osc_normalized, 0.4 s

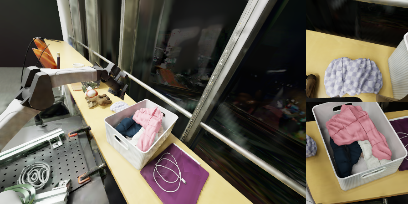R 560 251 168, 68 29 -67, 39 -92 0, 68. Camera 300 -398 566, 59 65 -49, 80 -56 21

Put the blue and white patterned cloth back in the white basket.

[-0.016, 0.051, -0.050, -0.002, 0.016, -0.001, -0.84]
